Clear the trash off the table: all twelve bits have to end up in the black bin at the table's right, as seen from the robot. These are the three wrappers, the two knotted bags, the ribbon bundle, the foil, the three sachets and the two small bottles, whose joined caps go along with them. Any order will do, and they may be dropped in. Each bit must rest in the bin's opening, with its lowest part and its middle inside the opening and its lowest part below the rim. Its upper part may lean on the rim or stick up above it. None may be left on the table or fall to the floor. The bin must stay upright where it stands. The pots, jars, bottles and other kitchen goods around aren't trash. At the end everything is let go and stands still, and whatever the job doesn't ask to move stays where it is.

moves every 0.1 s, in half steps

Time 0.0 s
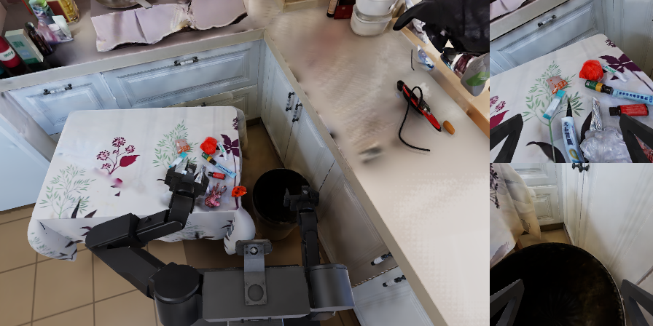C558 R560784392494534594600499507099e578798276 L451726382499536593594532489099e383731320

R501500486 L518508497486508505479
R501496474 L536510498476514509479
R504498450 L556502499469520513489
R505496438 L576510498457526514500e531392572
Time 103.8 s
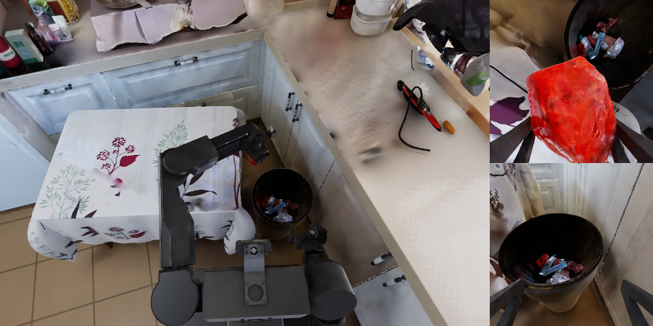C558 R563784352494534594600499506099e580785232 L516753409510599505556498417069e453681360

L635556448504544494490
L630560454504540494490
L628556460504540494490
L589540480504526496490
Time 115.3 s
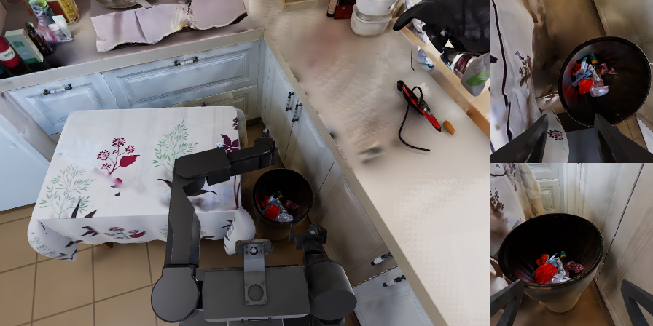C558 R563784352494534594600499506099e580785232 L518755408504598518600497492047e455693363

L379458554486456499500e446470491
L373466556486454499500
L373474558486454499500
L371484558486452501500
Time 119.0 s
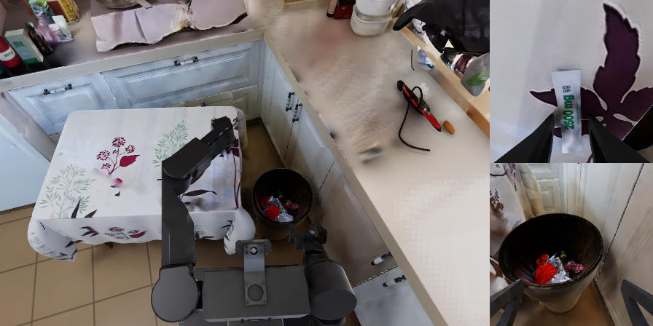C558 R563784352494534594600499506099e580785232 L478763427500600500591500541034e447695363

L498504500500500500492
L498504498498500500492
L498504498498500500492
L496504500500498500492
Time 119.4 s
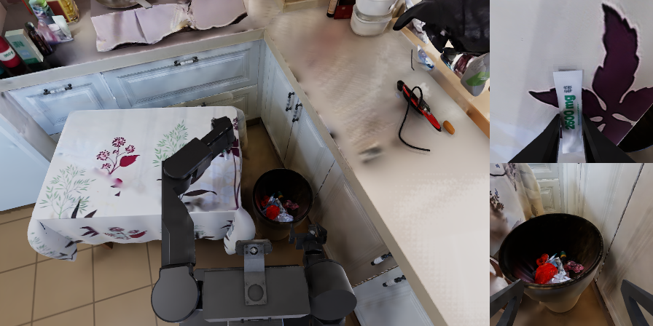C558 R563784352494534594600499506099e580785232 L478763427500600500591500541021e447695363

L496502500500498500492
L500502498498500500492
L500504498500500500493
L498502500500500500494
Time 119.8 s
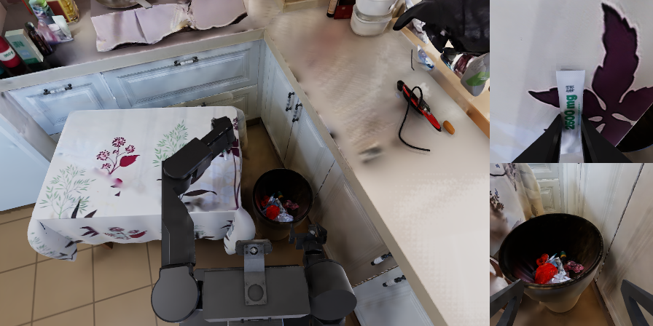C558 R563784352494534594600499506099e580785232 L478763427500600500591500541019e447695363

L500502498498500500506
hold
hold
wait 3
L498482502
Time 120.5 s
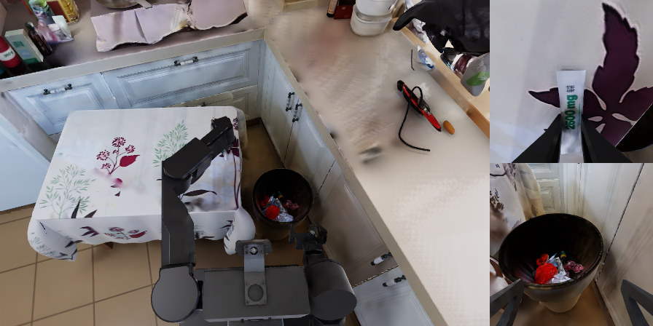C558 R563784352494534594600499506099e580785232 L478763426500600499591500541019e447694362

L498464502
L504436502
L510416502
L520416503508504500500
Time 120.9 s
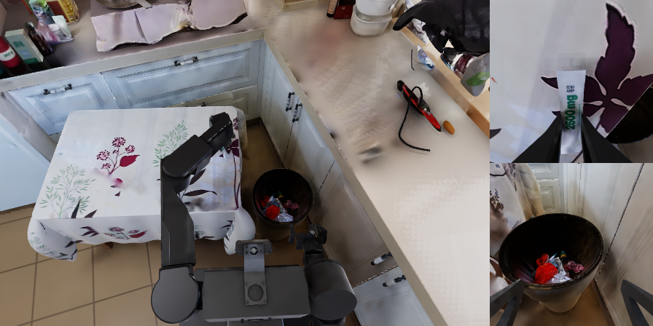C558 R563784352494534594600499506099e580785232 L477755426500600498590501543018e448691362

L528440499508504500500
L526472493504506500500
L524486493502506500500
L518486497
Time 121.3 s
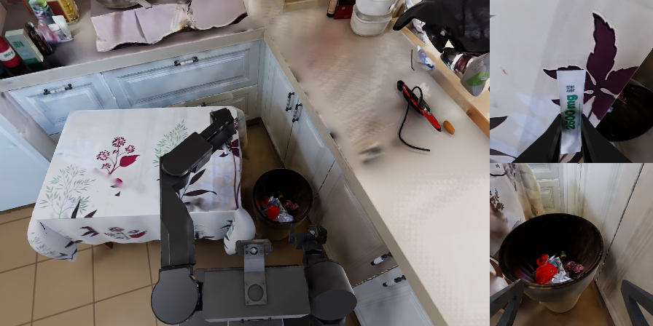C558 R563784352494534594600499506099e580785232 L478751426500600500590501543018e448687361

L516486497
L516486499
L516486499
L512490499
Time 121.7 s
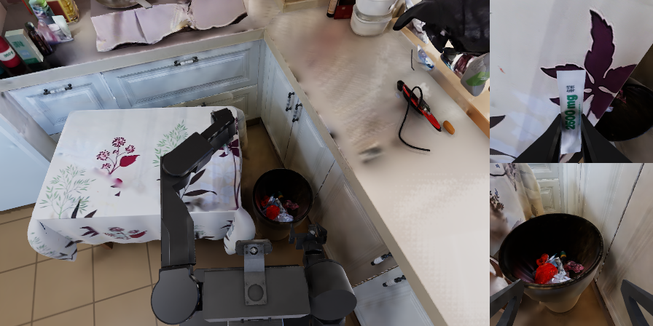C558 R563784352494534594600499506099e580785232 L479751426499600500591501542018e449687361

L508494498
L502494500
L502494500
L502494500
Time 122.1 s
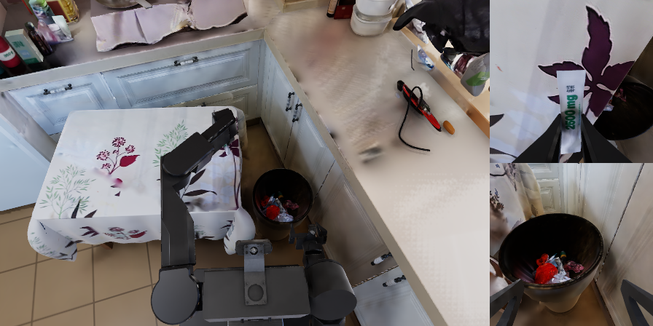C558 R563784352494534594600499506099e580785232 L480751425499600500591501542018e449687361

hold
hold
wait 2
L533500486504512500500
L565502473510526500500
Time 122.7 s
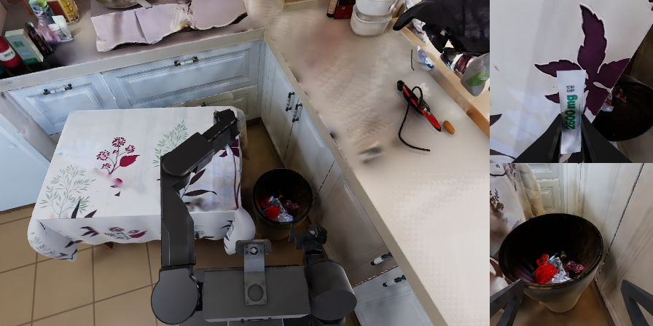C558 R563784352494534594600499506099e580785232 L483750425499600503593500538018e449686361

L613508449512542499500
L635514438516550499500
L649526431516556499500
L648536429516556499500
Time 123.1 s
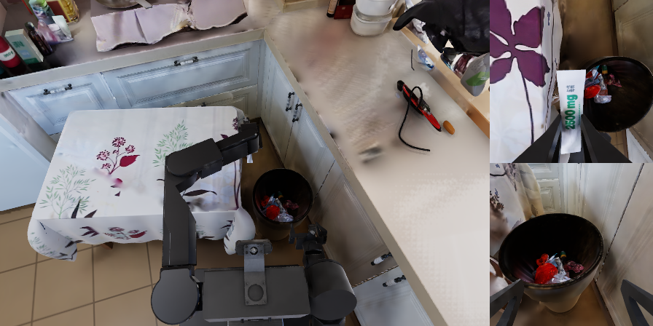C558 R563784352494534594600499506099e580785232 L509751415503599517600496505018e453687362

L637554430514552501500
L633558432514552501500
L633558436516552501500e564558507
L627560438516550501500e568562503
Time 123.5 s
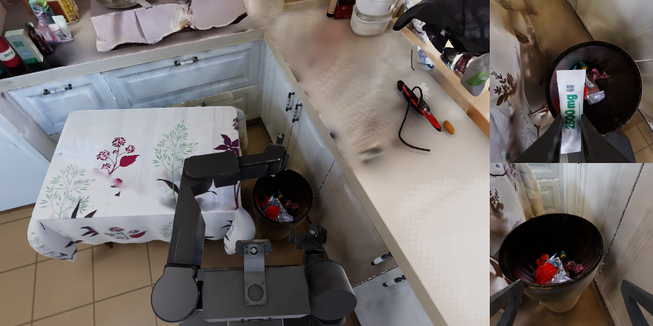C558 R563784352494534594600499506099e580785232 L536760404510595529595500468018e465695363

L595554446506534498500
L558536465506522500500
L518518491504510500526
L496510504502500502526
